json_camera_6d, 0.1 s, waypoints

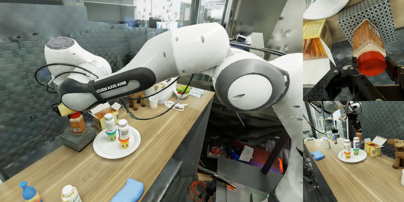R -329 56 651, -26 62 74, -78 32 -54, 43. Camera 530, 0 -87 -49
{"arm": {"position": [-0.329, 0.056, 0.651], "rotation": [0.576, 0.714, -0.398, -0.776, 0.322, -0.543], "gripper": 0.043}}

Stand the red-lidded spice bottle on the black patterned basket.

{"arm": {"position": [-0.333, 0.057, 0.646], "rotation": [0.589, 0.706, -0.394, -0.762, 0.323, -0.561], "gripper": 0.003}}
